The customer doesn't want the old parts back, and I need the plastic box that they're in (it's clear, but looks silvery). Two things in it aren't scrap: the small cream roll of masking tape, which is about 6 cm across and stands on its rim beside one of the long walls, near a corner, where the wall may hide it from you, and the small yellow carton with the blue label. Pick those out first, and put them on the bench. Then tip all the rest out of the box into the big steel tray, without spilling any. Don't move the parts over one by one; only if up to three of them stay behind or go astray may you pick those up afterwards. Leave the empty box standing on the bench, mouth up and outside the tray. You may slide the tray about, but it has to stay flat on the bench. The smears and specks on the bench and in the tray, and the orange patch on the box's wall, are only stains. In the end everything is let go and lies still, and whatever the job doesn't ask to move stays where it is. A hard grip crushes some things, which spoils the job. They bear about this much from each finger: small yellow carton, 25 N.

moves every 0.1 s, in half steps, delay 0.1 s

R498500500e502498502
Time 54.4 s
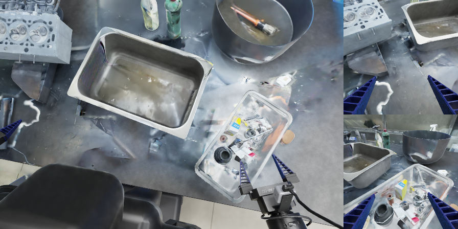C576 R563665256480529594598498521104e537616142 L358665294543557570585502447103e338626181

R492500502494496500500e506490506
R482502503488490503500e515482511
R472500505484484503500e523472519
R466506503478480503500e529464525
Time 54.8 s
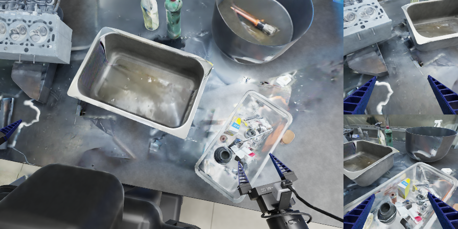C576 R560665256476534591597501526104e539613144 L358665294543557570585502447103e338626181

R460510500470478503500e533460531
R458514498466478503500e536458538
R454518494462476504500e538456544
R452522490456476502500e540456552
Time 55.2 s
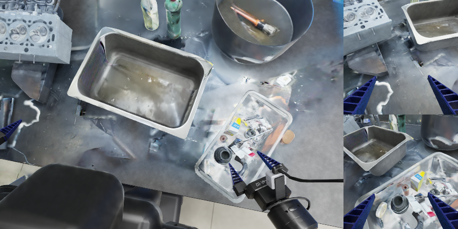C576 R551668256461551577592512538104e545605151 L358665294543557570585502447103e338626181

R457526486454478500500e541458558
R459528482454480498500e539462562
R465530480452484496500e537468564
R471528479454486494500e537476566
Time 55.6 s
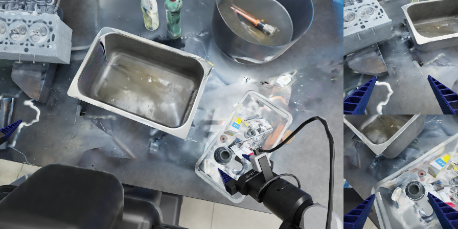C576 R543674252452573549586527544104e553597163 L358665294543557570585502447103e338626181

R477526481458488490500e533482567
R483524483461490488500e529488567
R485520487465492488500e527492565
R490518490469494487500e525498559
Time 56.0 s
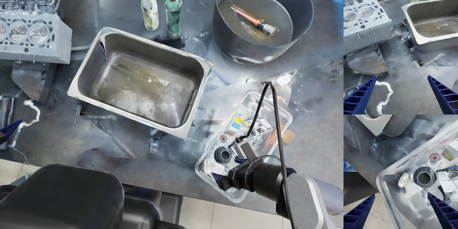C576 R539680248455587521585534540104e560594176 L358665294543557570585502447103e338626181

R494516494475496487500e520502553
R496514498479498489500e516504545
R496510500486500491500e514506537
R498506502490500492500e509506526
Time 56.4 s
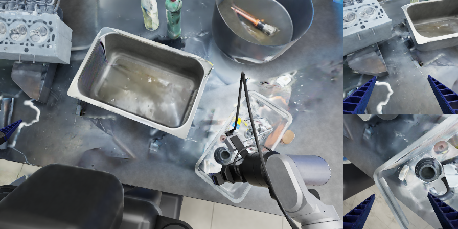C576 R538683247463593504587534535104e564594186 L358665294543557570585502447103e338626181

R498504500494498494500e505504516
Re502502506
hold
hold
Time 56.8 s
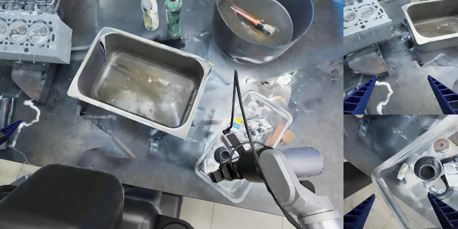C576 R537684247466594501588532534104e565595189 L358665294543557570585502447103e338626181

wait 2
R500500500500500500494
R500500500500500500494
R500500500500500500488
R500500500500500500488
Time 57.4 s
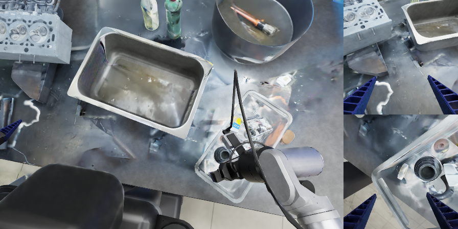C576 R537684247466594501588532534097e565595189 L358665294543557570585502447103e338626181

R500500500500500500488
R500500500500500500488
R500500500500500500488
R500500500500500500488
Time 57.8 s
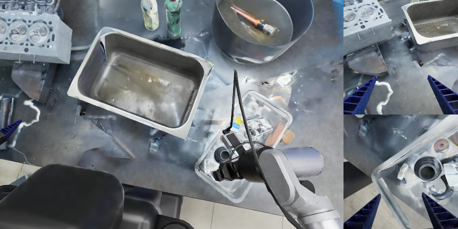C576 R537684247466594501588532534079e565595189 L358665294543557570585502447103e338626181

R500500500500500500488
R500500500500500500488
R500500500500500500488
R500500500500500500488
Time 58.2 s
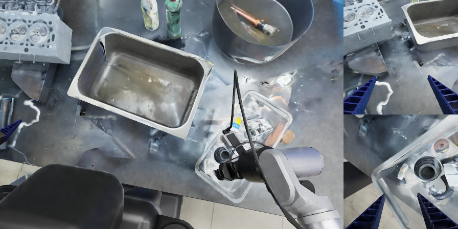C576 R537684247466594501588532534062e565595189 L358665294543557570585502447103e338626181

R500500500500500500488
R500500500500500500488
R500500500500500500488
R500500500500500500488
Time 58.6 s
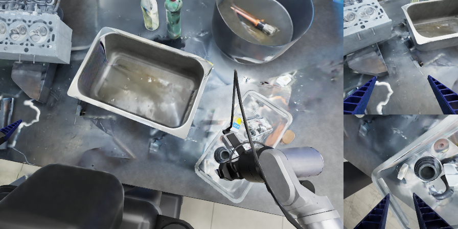C576 R537684247466594501588532534045e565595189 L358665294543557570585502447103e338626181

R500500500500500500491
R500500500500500500495
hold
hold
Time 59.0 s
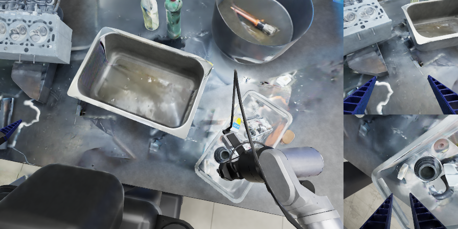C576 R537684247466594501588532534034e565595189 L358665294543557570585502447103e338626181

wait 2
R496508502498510500500
R492516502494518498500
R490524500492520498500
R488526503492522498500
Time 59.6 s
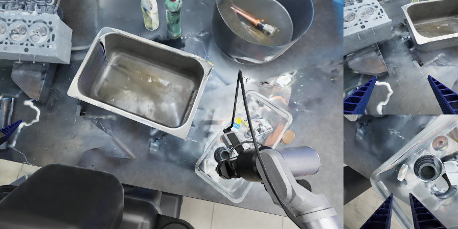C576 R536686248467594501591532526034e565595190 L358665294543557570585502447103e338626181

R488528501492524498500
R492518500496514500500
R494518498496508500500
R492522500496508498500
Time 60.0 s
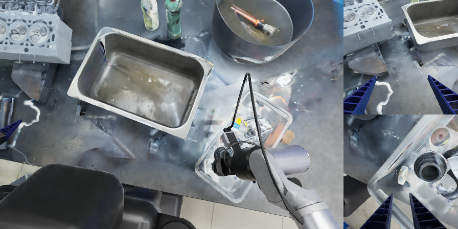C576 R535691248468595501594532512034e566596192 L358665294543557570585502447103e338626181

R490528500496508500500
R490528500498508500500
R490528500498510498500
R492516498498506500500
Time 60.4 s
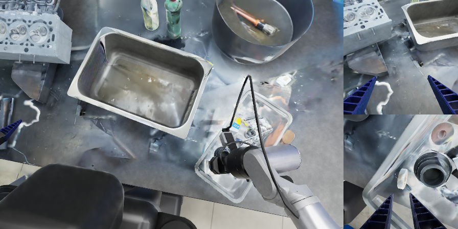C576 R533696248469595501595531505034e567598195 L358665294543557570585502447103e338626181

R492518498
R492524500
R492528498
R490528498
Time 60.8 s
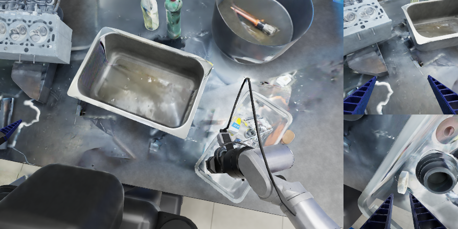C576 R531700248469595501595531504034e568599197 L358665294543557570585502447103e338626181

R490528498
R492520498
R494520500
R492526500
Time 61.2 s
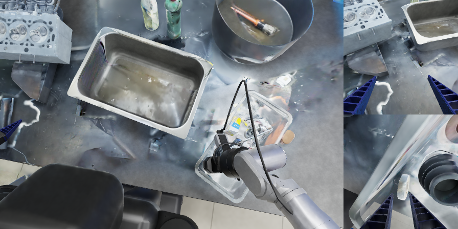C576 R530705248469595501595531504034e569601199 L358665294543557570585502447103e338626181

R494518498
R498506498500500500494
R500502502500500500494
R500502500500500500488
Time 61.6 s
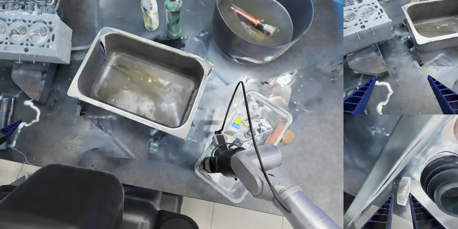C576 R529708248469595501595531504030e569603201 L358665294543557570585502447103e338626181

R500500500500502500488
R500500500500502500488
R500500500500500500489
R500500500500500500490
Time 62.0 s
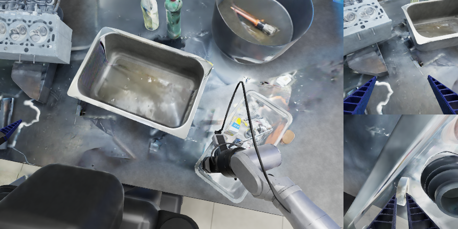C576 R529708248469595501595531503019e569603201 L358665294543557570585502447103e338626181

R500500500500500500494
R500500500500500500494
R504488500500500500494
R508478500500500500504
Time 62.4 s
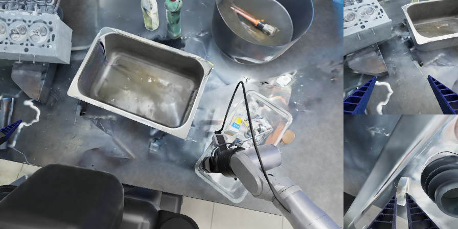C576 R529708248468595501595531503017e569602201 L358665294543557570585502447103e338626181

R510470504500500500504
R510470504502500500504
R508482506
R506482502500500496500
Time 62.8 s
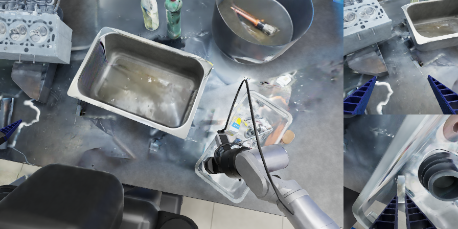C576 R530703248468595501595532503014e568600198 L358665294543557570585502447103e338626181

R506474502
R506468504502500496500
R506470504502500494500
R506470502
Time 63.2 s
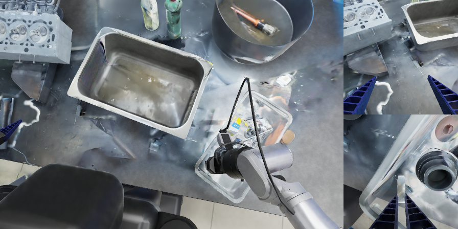C576 R532698248471596501596529503014e568599196 L358665294543557570585502447103e338626181

R506468504502498496500
R508468504502500496500
R504478504
R502478502500500494500e502508494
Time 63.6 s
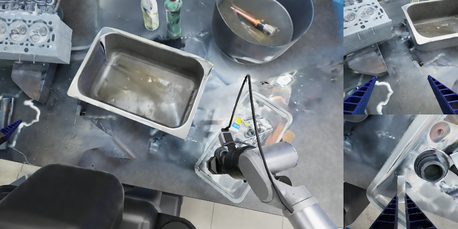C576 R533692248473596501596527503014e567597194 L358665294543557570585502447103e338626181

R502472502500500490500e502508496
R500470504502498490500
R500470502500498490500
R502468502501498488500
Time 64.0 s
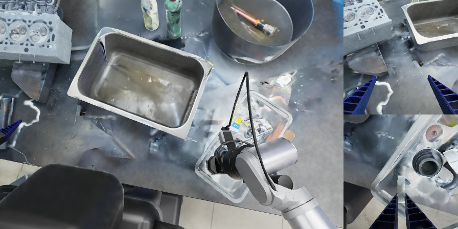C576 R533687248479598500598521502014e567598193 L358665294543557570585502447103e338626181

R500468504501498488500
R500472502502500490500
R500472504502498490500
R500470502500498490500
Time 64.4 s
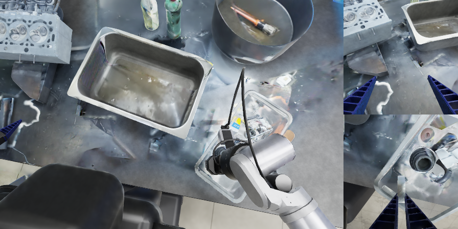C576 R534682248487599500599513502014e567597194 L358665294543557570585502447103e338626181

R498468504500498490500
R500468504501500488500
R500470504501498488500
R500470502501498488500
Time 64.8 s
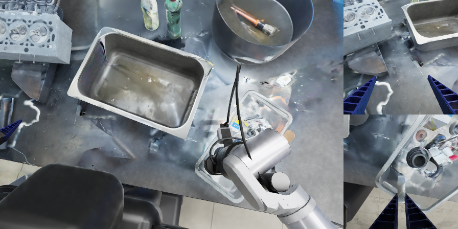C576 R534676248495600500600505502014e567597196 L358665294543557570585502447103e338626181

R498474502500498492500
R498486502
R500496504
hold
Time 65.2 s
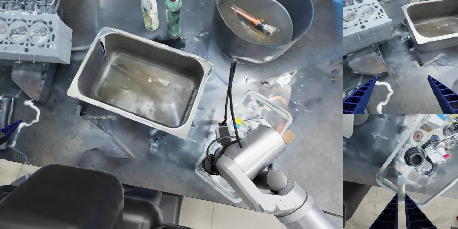C576 R534672248499600499600501503014e567597198 L358665294543557570585502447103e338626181

hold
R504500502500504502500e500500494
R520502501498510506500e497498484
R544506498495520512500e495494470
R574508495495528514500e490490460
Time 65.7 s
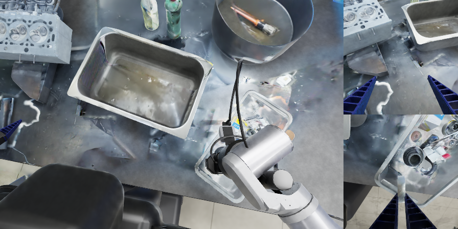C576 R537672248496600498600504499014e567596196 L358665294543557570585502447103e338626181

R602508490497536512500e484482453
R629508474496540508500e478474453
R650502455498542502500e472466455
R661490439502540494500e468462459
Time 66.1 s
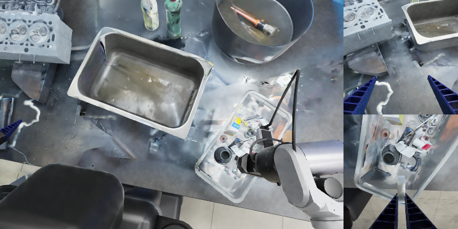C576 R559674244487599498596512476014e563592187 L358665294543557570585502447103e338626181

R657480423501536486500e467460467
R639472420499530482500e469462479
R607472431497522484500e476470491
R566480455498512490500e486480497
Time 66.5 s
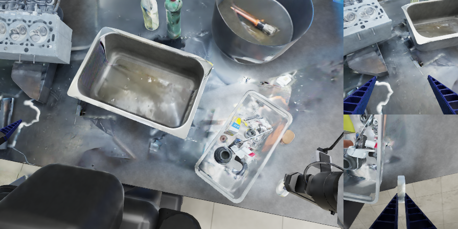C576 R588670230496600500590503456014e557585181 L358665294543557570585502447103e338626181

R527490481500506496500e494492498
R506496496
hold
hold
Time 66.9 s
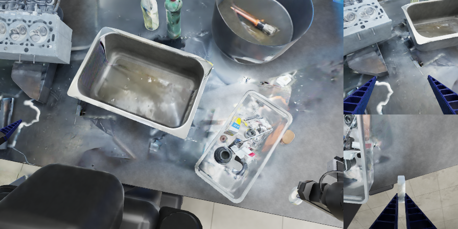C576 R594668226499600500588500452014e556583181 L358665294543557570585502447103e338626181

hold
R502512500
R500524500
R498530498
R498532500e516526491
R498532498e516530491
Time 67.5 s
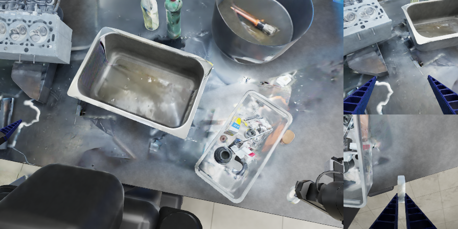C576 R594672226500600500588500452014e556584181 L358665294543557570585502447103e338626181

R494530504
R498530502
R498530500
R498532498
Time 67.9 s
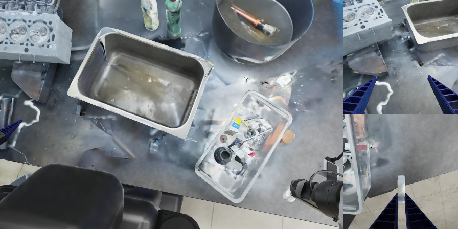C576 R594678226500600501588501452014e558588180 L358665294543557570585502447103e338626181

R500532498
R498532498
R498530498
R498532498
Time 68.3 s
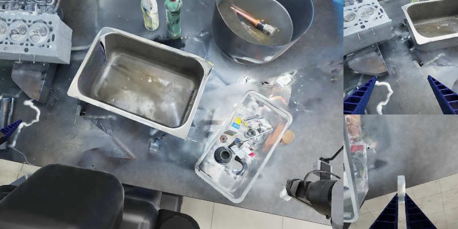C576 R594684226500600501588501452014e559589181 L358665294543557570585502447103e338626181

R498532498
R498532498
R498530498e510516502
R498530498e510518502
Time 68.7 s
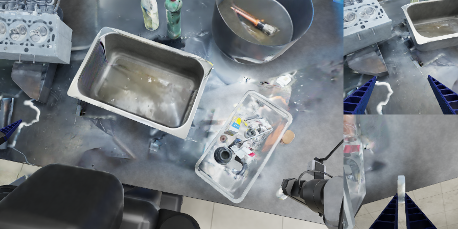C576 R594690226500600500588500452014e561590183 L358665294543557570585502447103e338626181

R498530502
R498532500
R498532500
R498530498
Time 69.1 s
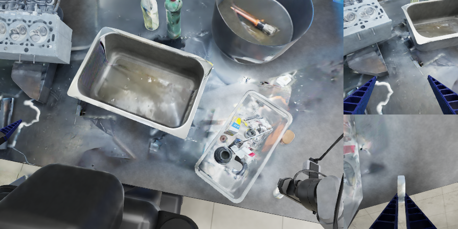C576 R594696226500600501588501452014e562593184 L358665294543557570585502447103e338626181

R498530498
R500530496
R500532498
R500530498
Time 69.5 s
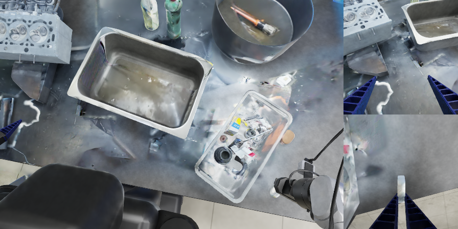C576 R594702226499600501588501452014e564594186 L358665294543557570585502447103e338626181

R500524498
R500516498
R500512498
R500510498
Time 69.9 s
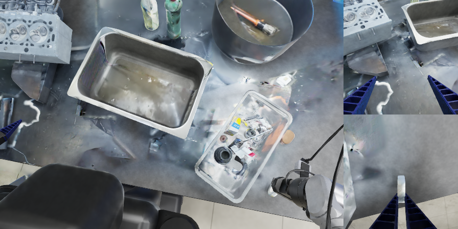C576 R594706226499600500588501452014e565595187 L358665294543557570585502447103e338626181

R500510498
R500506498500498500540
R500504498500500500540
R500502498498500500537
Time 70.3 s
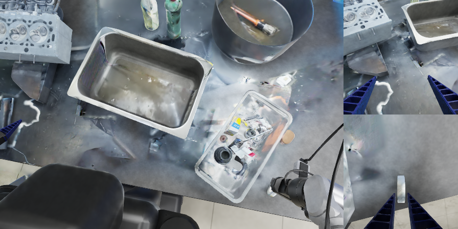C576 R594707226499600501588501452035e565596188 L358665294543557570585502447103e338626181

R500500498498500500517
R500500500500500500506
hold
hold
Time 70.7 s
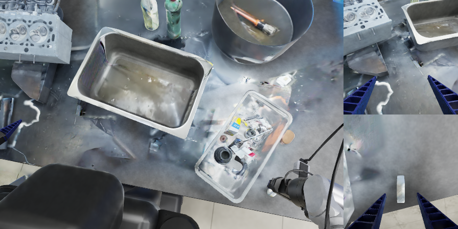C576 R594707226500600500588501452061e565596188 L358665294543557570585502447103e338626181

hold
R500488500
R500476500
R500470504
R498476504
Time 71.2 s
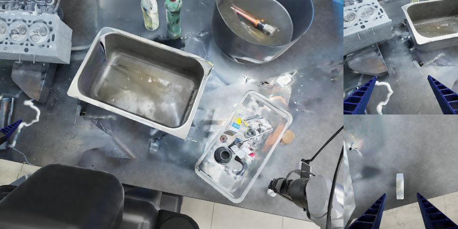C576 R594705226500600500588500452061e564595187 L358665294543557570585502447103e338626181

R498476506500498500506
R496472508500498500506
R496470510
R496470508
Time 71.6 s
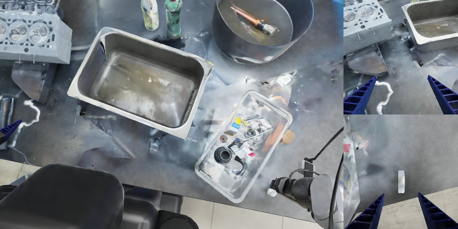C576 R593699226499600500588500453067e563594185 L358665294543557570585502447103e338626181

R496470508
R498470510
R498478508
R496478510502500500509
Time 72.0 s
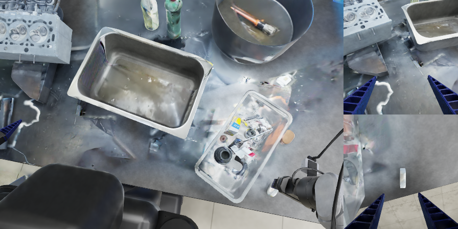C576 R593694228499600499588500453067e562593184 L358665294543557570585502447103e338626181

R494474510500502500509
R495470514500500500505
R495472514
R497472512
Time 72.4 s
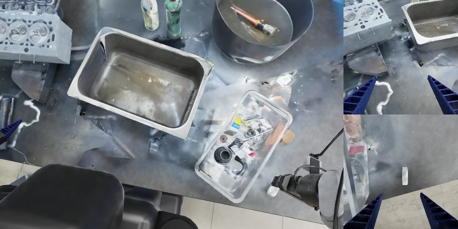C576 R591689229499600499588500453075e562592183 L358665294543557570585502447103e338626181

R495472512
R497476512
R497476512502500500509
R497474512502502500509
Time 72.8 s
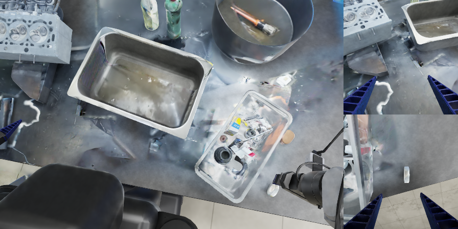C576 R590684231499600499588500453077e561591183 L358665294543557570585502447103e338626181

R497472512502502500505
R495472512
R495470512
R495470514
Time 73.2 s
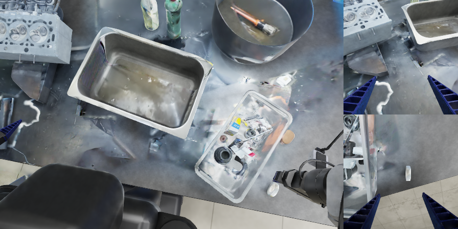C576 R589679233499600500588501452083e561591183 L358665294543557570585502447103e338626181

R497478512
R498490508
R500496504
R500498502
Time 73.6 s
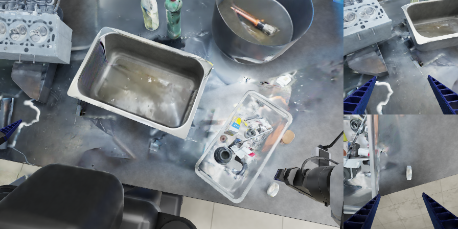C576 R589675234499600500588500452083e561591183 L358665294543557570585502447103e338626181

hold
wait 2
R496502506500494500500e502502504
R493506520502484502500e506508510
R488512539504470504500e513514521
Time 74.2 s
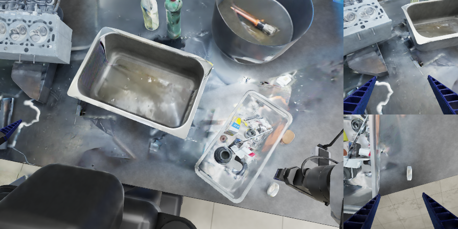C576 R588675236499600500589501455083e562592184 L358665294543557570585502447103e338626181

R482518553504456504500e519520531
R477520569506446506500e522524541
R468520582506436506500e522528551
R462518590508430504500e521528557
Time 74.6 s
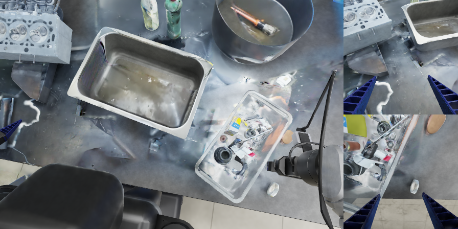C576 R584679248495600503599506489083e565595191 L358665294543557570585502447103e338626181

R454516594510424504500e517526563
R450512596510424504500e513524567
R444508595510424502500e507522570
R444504589508426500500e503518568
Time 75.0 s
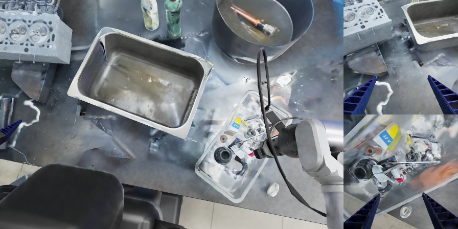C576 R574682267490599505590507544083e568601203 L358665294543557570585502447103e338626181

R444500583508432500500e499514564
R449498572508440498500e494510556
R456498556508452498500e494506544
R466498540506464498500e493504532
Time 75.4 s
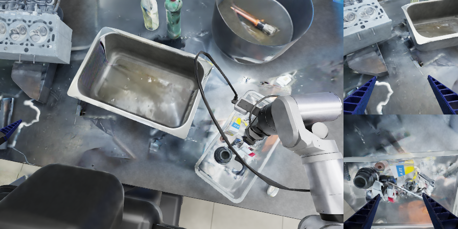C576 R563682283488599506559503581083e568604216 L358665294543557570585502447103e338626181

R481500523502478498500e495502520
R494500510500492500500e498500510
hold
hold
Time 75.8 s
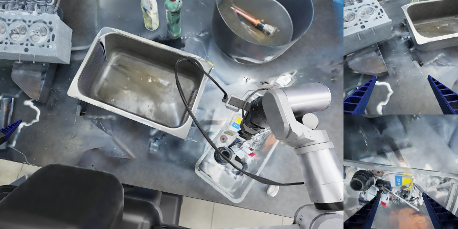C576 R559681287487599506548501588083e567604220 L358665294543557570585502447103e338626181

hold
hold
R496512500498500494500
R494524502496500490500
R490524502496498492500
